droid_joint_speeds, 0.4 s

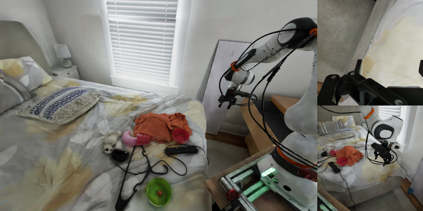R joints -27 31 0 -116 17 133 -26, 496 -206 117, -10 29 -95, 27 93 25, 89. Camera -52 661 691, 75 -37 -56, -41 -91 5

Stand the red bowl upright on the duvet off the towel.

[0.69, -0.25, -0.01, -0.42, 0.53, 0.35, -0.06, 0.00]
